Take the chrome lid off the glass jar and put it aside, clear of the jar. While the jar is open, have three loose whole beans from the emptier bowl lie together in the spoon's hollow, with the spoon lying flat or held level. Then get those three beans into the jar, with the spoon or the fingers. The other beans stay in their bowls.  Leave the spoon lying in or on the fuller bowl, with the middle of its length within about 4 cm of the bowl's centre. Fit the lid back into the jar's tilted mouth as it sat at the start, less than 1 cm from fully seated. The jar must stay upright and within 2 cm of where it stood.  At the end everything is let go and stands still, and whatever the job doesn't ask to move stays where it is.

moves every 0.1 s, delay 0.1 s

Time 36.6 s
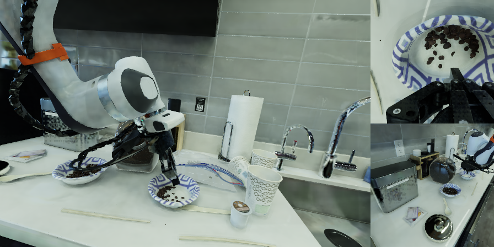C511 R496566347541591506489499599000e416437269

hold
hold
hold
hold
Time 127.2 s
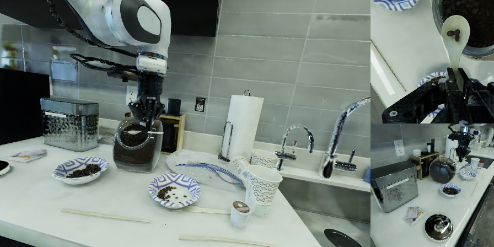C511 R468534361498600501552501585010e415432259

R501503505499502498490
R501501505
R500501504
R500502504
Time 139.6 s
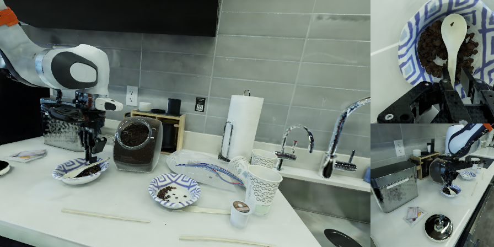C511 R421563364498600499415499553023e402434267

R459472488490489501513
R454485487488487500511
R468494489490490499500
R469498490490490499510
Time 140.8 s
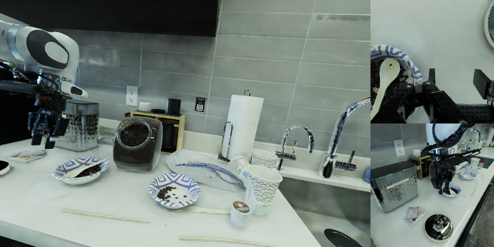C511 R386555358495597476403501526056e395434267

R466500494489490500510
R460499493488489500507
R468500496490491500500
R466500496490491500510
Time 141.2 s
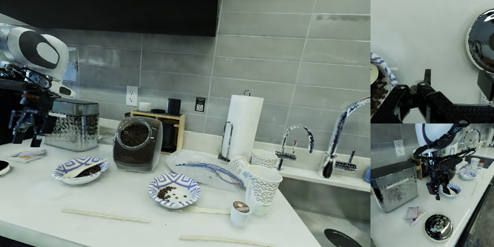C511 R375555356496595468401501516066e392437270

R464500496490491500510
R461499495489490500508
R467498496491492500500
R471499497491492499510
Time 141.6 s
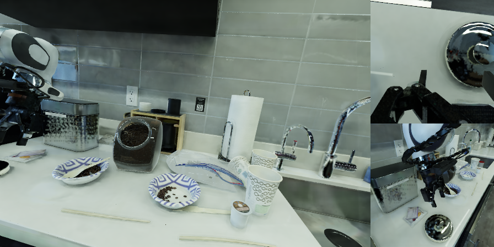C511 R363555354498592461400500506076e388440274

R476499498492493499510
R480498498492494499507
R482498499493495499500
R485498499494496499500
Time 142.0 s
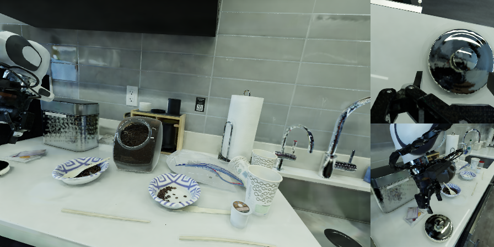C511 R355555353500590456400499499086e385443278

R488498499495497499500
R490498498495497499500
R492498498495497498500
R492497497495497498500
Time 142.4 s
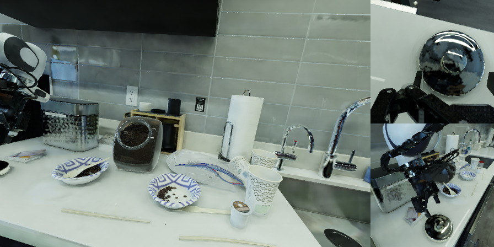C511 R351555353501588453400498495086e384445280

R492498498495498498500
R494498498496498498500
R497498499497499498500
R500498499497499498500
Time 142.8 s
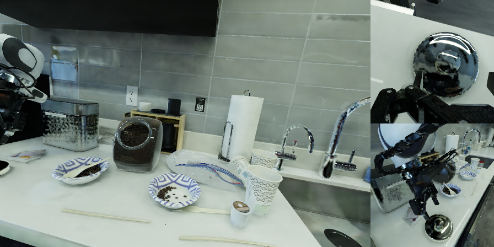C511 R348555352501588452400498493086e383447281

R502497498497500497500
R502497498497500497500
R502497498497500497500
R502498499498500498500
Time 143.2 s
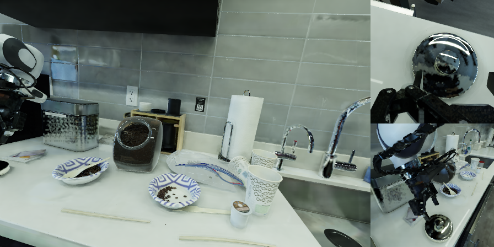C511 R348555352502587451400498492086e382447282

hold
hold
R502500500
R502500500
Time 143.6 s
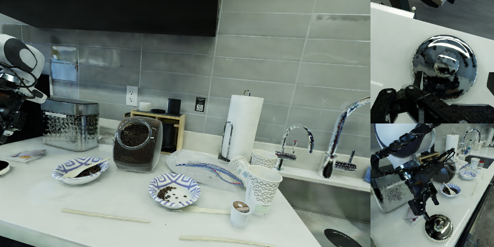C511 R348555352502586449400498492086e382448282

R502500500
R502499500
hold
hold
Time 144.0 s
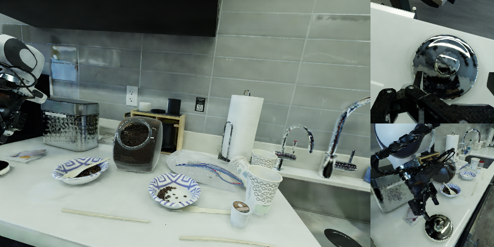C511 R348555352503586449400499492086e382448283

R502510494
R502518489
R502521487
R502525486501500499486
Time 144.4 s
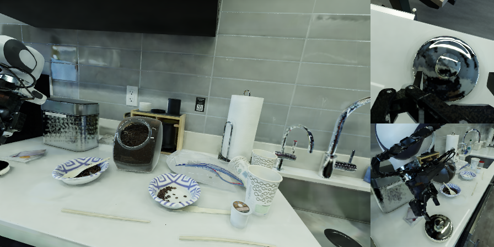C511 R348556351503585448400499493086e382448283

R501524488502500500486
R501522490503500500489
R501519491503500500500
R501516493503500501500
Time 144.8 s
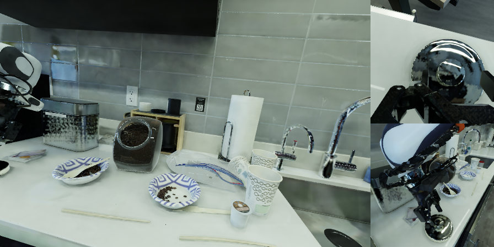C511 R349562347504585447400500493072e381448283

R501512494503500501500
R501511494503500501500
R501511494503500501500
R500512493503500501500
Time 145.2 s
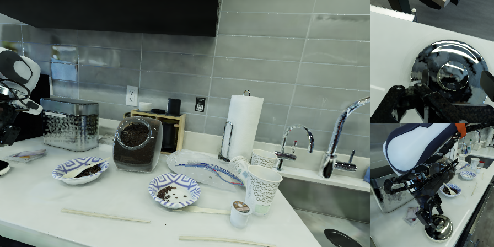C511 R349565346504585447400500493072e381448282

R500510494
R500507496
R500505497503500501500
R499503498503500501500
